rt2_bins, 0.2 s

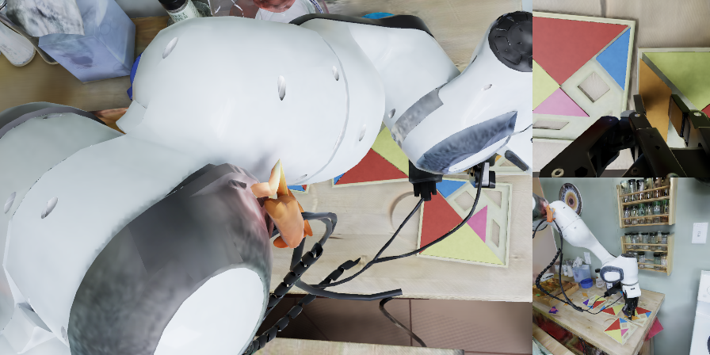R 424 -317 29, 0 1 -100, 100 -1 0, 29. Camera 144 -205 856, 28 24 -93, 7 -97 -23

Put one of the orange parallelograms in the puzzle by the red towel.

0 128 130 125 128 128 128 201
